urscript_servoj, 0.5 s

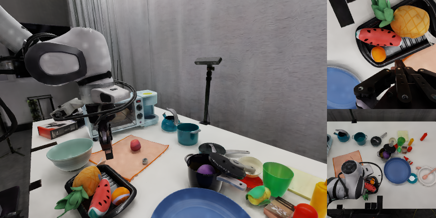R joints 5 -2 -10 -141 -3 139 16, 469 -46 142, -1 -2 -100, 32 95 -3, 2. Camera 352 -493 408, 57 77 -29, 79 -61 -5
servoj([0.0835, -0.0389, -0.1746, -2.4691, -0.0569, 2.4342, 0.2807])
rq_move(248)

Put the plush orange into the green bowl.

servoj([0.0589, 0.0648, -0.2329, -2.4567, 0.0237, 2.5226, -0.2722])
rq_move(71)
